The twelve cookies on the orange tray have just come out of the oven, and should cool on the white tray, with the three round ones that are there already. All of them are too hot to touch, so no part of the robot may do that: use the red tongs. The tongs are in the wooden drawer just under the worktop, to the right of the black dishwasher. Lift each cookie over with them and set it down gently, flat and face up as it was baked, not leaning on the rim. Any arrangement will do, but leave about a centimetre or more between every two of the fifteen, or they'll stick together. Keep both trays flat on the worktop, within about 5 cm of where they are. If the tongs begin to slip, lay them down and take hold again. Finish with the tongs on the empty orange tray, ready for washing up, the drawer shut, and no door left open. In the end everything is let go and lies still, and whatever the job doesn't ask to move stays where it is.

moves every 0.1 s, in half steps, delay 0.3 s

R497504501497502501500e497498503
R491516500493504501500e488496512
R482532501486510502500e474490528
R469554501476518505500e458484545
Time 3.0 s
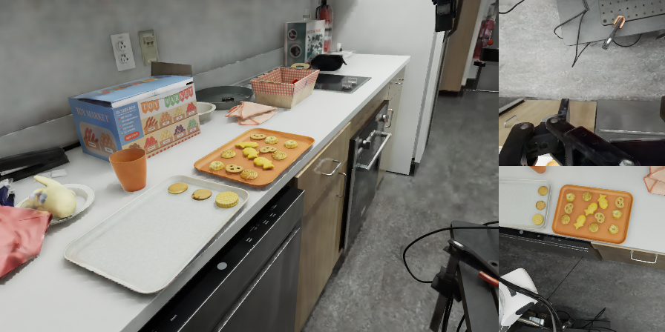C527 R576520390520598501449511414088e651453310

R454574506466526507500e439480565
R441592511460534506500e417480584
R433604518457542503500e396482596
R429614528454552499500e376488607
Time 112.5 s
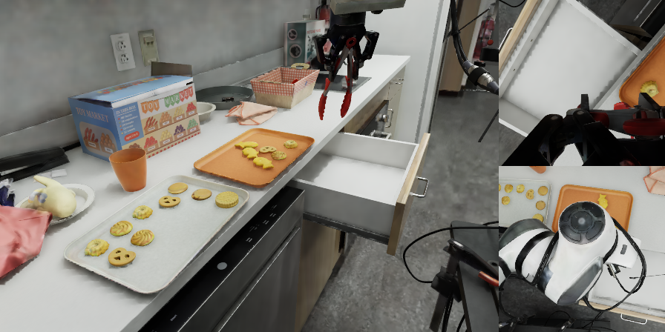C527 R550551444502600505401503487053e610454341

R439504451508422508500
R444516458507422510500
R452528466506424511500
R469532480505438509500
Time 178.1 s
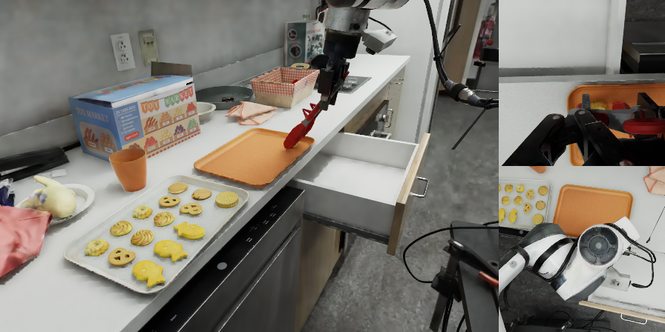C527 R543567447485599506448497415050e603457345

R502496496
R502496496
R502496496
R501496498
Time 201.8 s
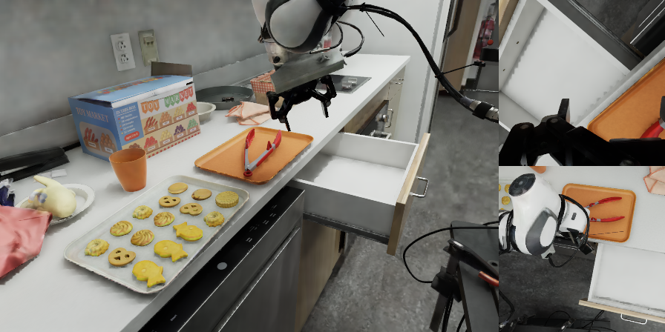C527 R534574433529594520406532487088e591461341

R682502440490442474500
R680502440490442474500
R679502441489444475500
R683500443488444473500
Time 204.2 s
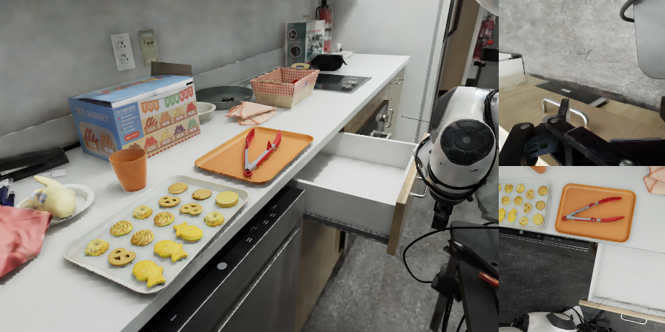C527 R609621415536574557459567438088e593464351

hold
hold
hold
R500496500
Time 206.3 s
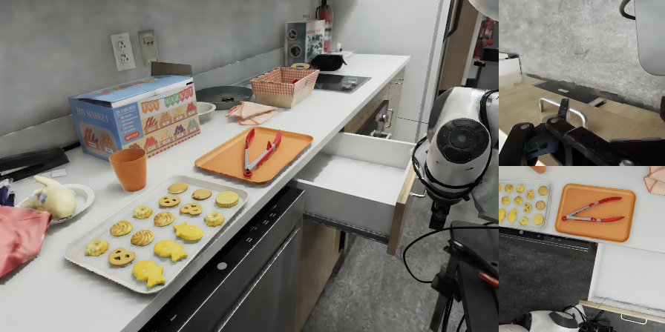C527 R609622416535575556460566437088e592464352

R459504519
R454508521501502503500
R447510525503502508500
R432514535506504520500
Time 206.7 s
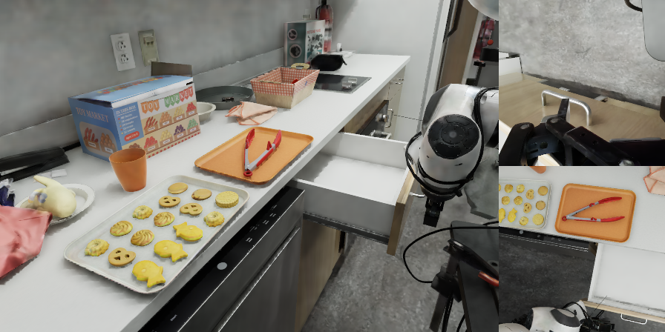C527 R606621419536575556460566437088e592464352

R417518544510506533500
R397522560514508548500
R377524575515510559500
R352520592518510567500
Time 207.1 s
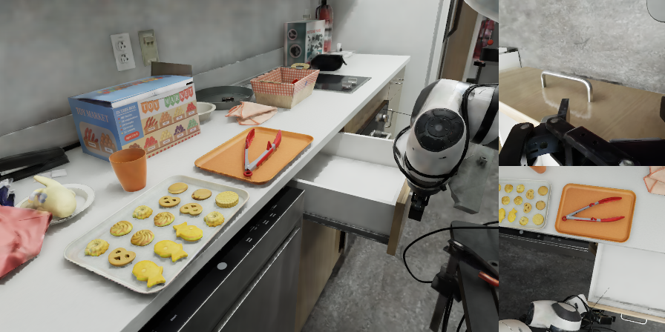C527 R598620423532575558455565439088e592465352

R334518604520512572500
R324516606521512575500
R322518605521512577500
R333520597520512572500
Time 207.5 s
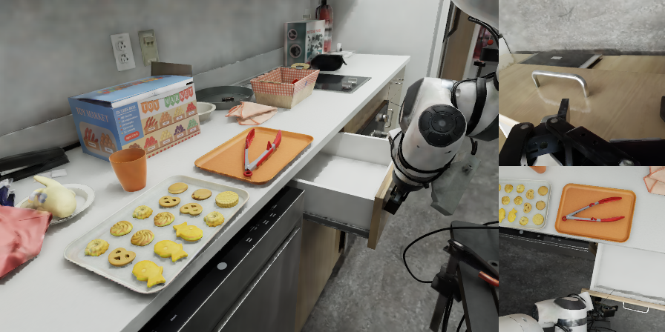C527 R586621431514577562437556445088e592467357

R344524586518510569500
R364528569512508556500
R383530553507506543500e506556566
R402532540501504527500e508550560
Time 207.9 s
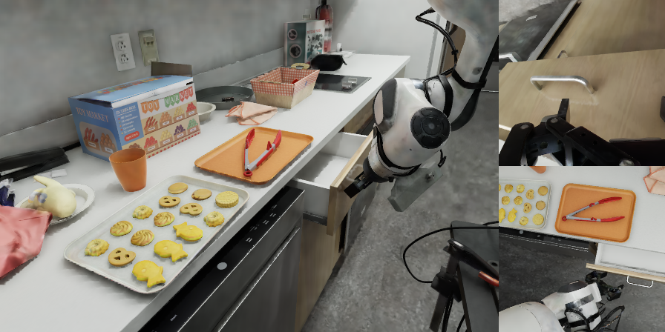C527 R566620446492570571419537454088e593471364

R416532531498502519500
R430532526497502512500
R434532521497502507500
R436532516495502507500e495540535
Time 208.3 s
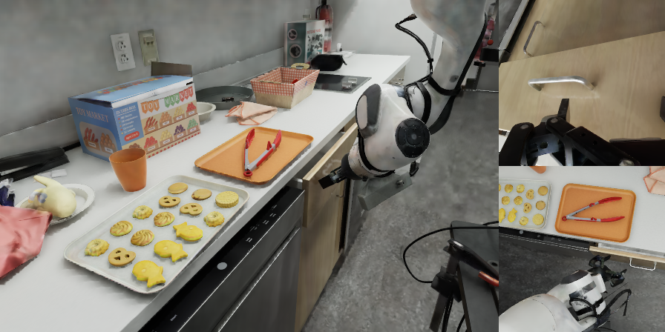C527 R552620455482563575412524458088e594476370

R440532513496502505500e497540536
R443532510494500504500
R447532507494502504500
R455532502493502506500
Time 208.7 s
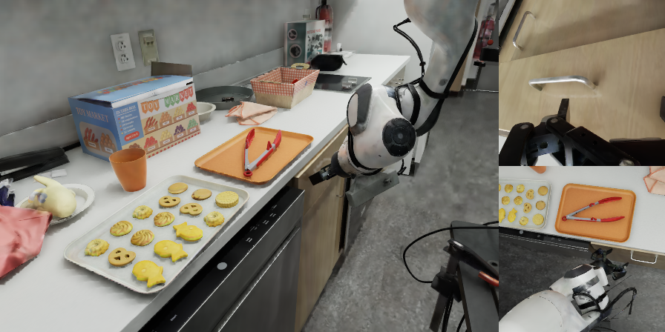C527 R547619459480562576412522459088e595478373

R461534498493502506500
R466534494493502506500
R471534492493502506500
R472534490493502506500
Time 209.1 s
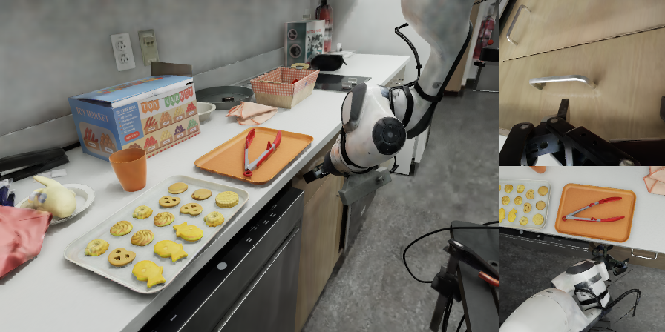C527 R543619461480562576412523459088e595480375

R472534490493502506500
R474532489494502504500
R474528489494500504500
R475522491
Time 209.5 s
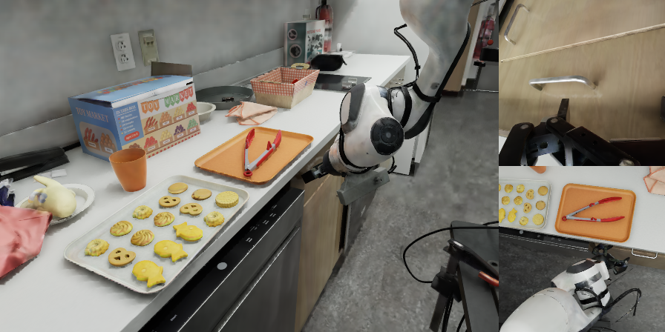C527 R543620461480562576412522459088e595481376

R476516494
R478512495
R481506498
R480502500
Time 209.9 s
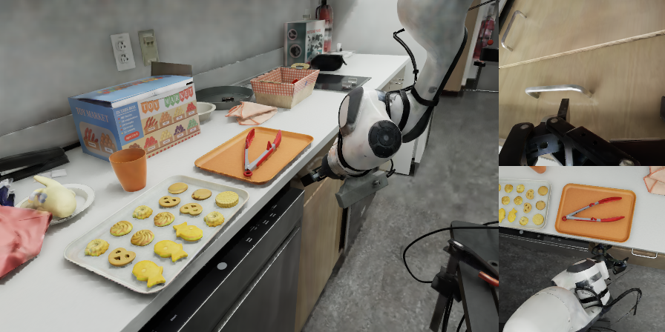C527 R542622461480563575411521459088e595482377

R482500501
R482500501
R496498494
R508498486
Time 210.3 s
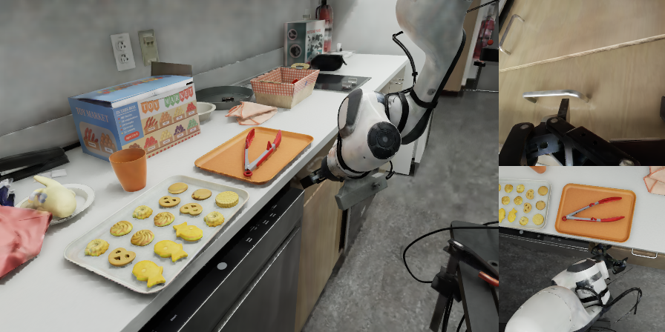C527 R542624460480564574411521459088e595483377

R537494466
R564488445500498500500
R568466421
R563436403e549414439
R545408393e551398420
R537394387
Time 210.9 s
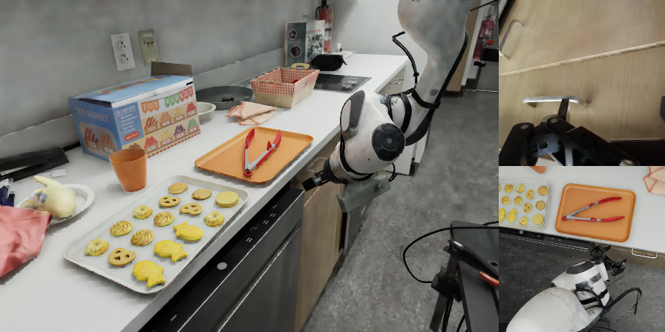C527 R544625457480565573412520458088e596481377

R541404402507502499500
R543418418508504497500
R545442443506504496500
R543464462506504496500
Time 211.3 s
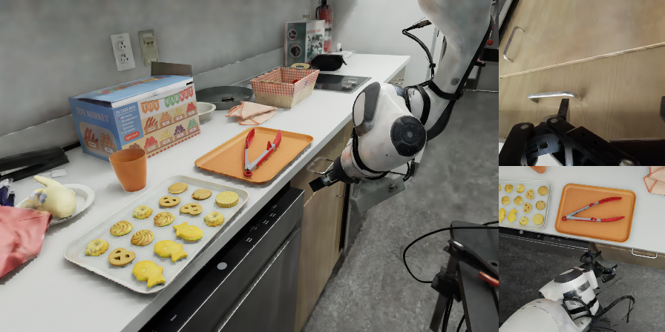C527 R545617445478566572412518456088e600473371

R539478476506502496500
R535486480506502496500
R533488484506502496500
R531488485504502495500
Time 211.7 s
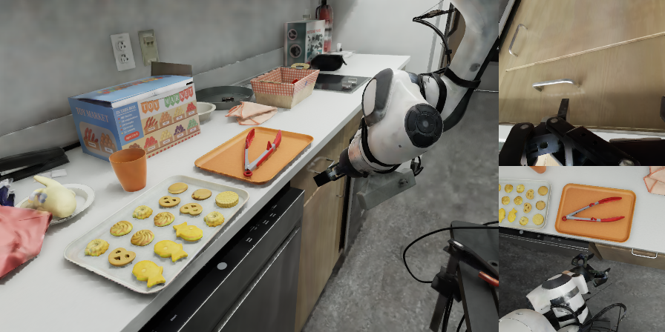C527 R546610439478565572411518457088e603466364

R527488483
R521490487
R514492493
R506496496
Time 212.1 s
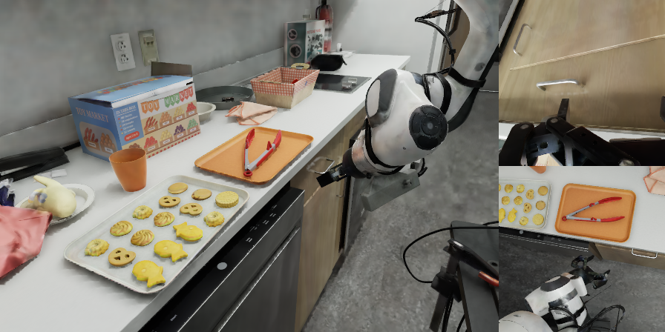C527 R548610438479565573411519458088e603465363

hold
R497504501
R497506503
R498506504
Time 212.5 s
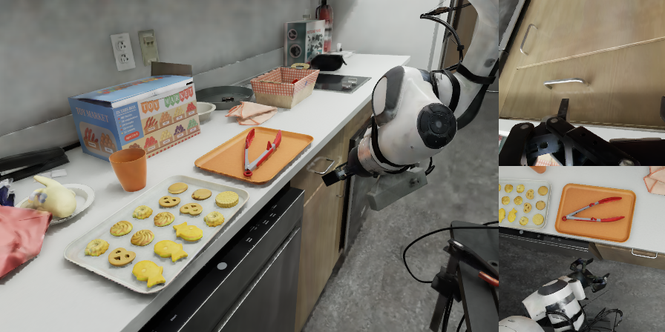C527 R551608436480564574411520458088e604464360

R498506504
R497506503
R497506503
R497506503
R497506503
R497506503
R497506503
R497504503
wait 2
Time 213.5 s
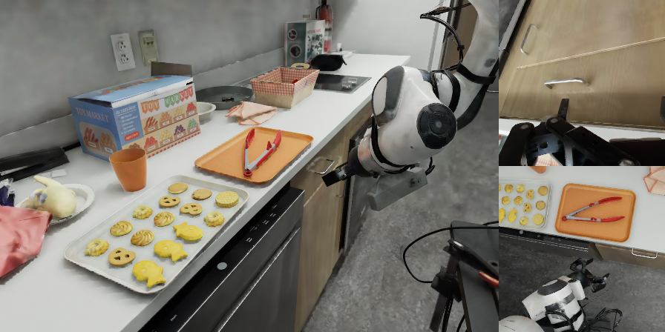C527 R551608436480564574411521458088e604464360

hold
hold
hold
hold
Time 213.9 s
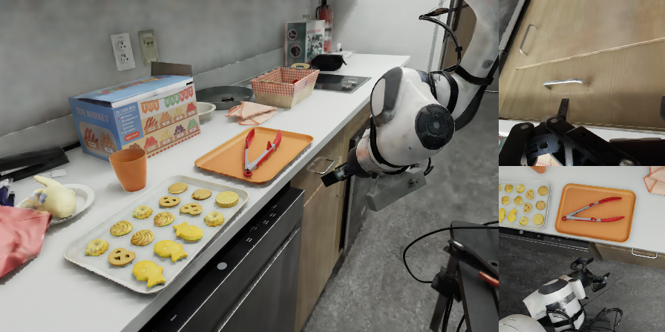C527 R550609437480564574411521458088e604464361

hold
hold
hold
hold
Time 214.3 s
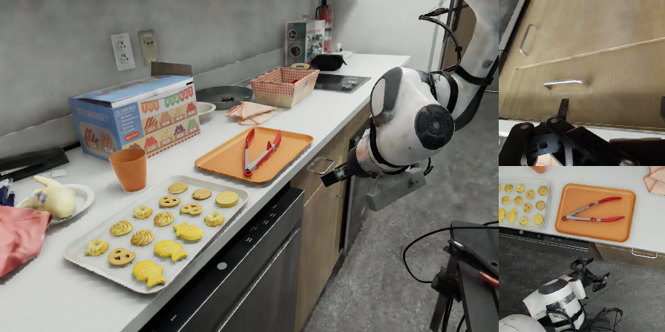C527 R550609437480564574411521458088e604464361

hold
hold
hold
hold
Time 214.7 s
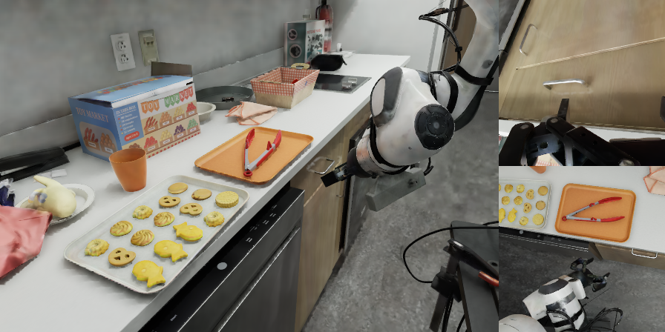C527 R550609437480564574411521458088e604464361

hold
hold
hold
hold
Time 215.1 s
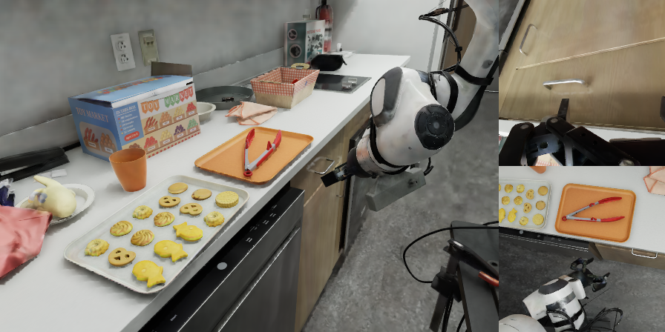C527 R550609437480564574411521458088e604464361

done
